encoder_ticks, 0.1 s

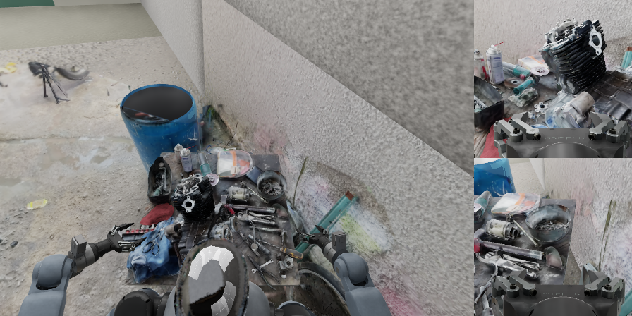R joints -118 32 83 130 72 -39 -6, 411 -345 206, 74 28 -61, 30 -95 -8, 94. L joints 134 -50 -106 -122 -58 22 57, 294 372 268, 70 -55 -45, -59 -81 7, 95. Camera -77 -37 1197, 66 3 -75, 9 -100 3
704,2408,2995,3524,2872,1599,1985,94,3568,1483,844,654,1385,2298,2699,95

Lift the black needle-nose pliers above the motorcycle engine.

737,2218,2874,3525,3022,1655,2184,85,3566,1516,873,655,1362,2248,2728,89
